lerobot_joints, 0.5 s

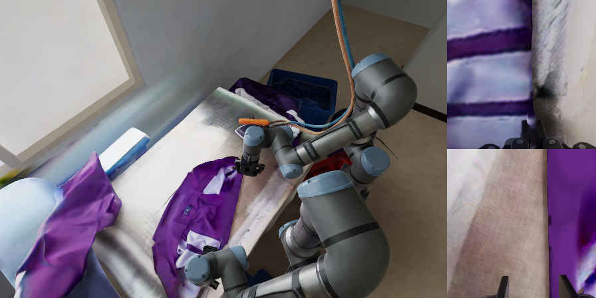R joints -41 -106 -111 -53 90 -62, 447 21 82, 0 0 -100, 93 36 0, 49. L joints -38 -95 -138 -38 90 136, 335 501 22, 0 -1 -100, -100 -9 0, 9. Camera 208 532 1103, 34 -45 -83, -80 -60 -1
{"right_j1.pos": -40.8, "right_j2.pos": -105.9, "right_j3.pos": -111.2, "right_j4.pos": -53.0, "right_j5.pos": 90.0, "right_j6.pos": -62.2, "right_grip.pos": 55, "left_j1.pos": -37.8, "left_j2.pos": -94.9, "left_j3.pos": -137.7, "left_j4.pos": -37.6, "left_j5.pos": 89.9, "left_j6.pos": 136.4, "left_grip.pos": 11}

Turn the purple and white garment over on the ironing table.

{"right_j1.pos": -41.1, "right_j2.pos": -106.7, "right_j3.pos": -111.0, "right_j4.pos": -52.3, "right_j5.pos": 90.1, "right_j6.pos": -62.4, "right_grip.pos": 55, "left_j1.pos": -37.5, "left_j2.pos": -95.0, "left_j3.pos": -137.3, "left_j4.pos": -37.7, "left_j5.pos": 90.0, "left_j6.pos": 137.2, "left_grip.pos": 1}
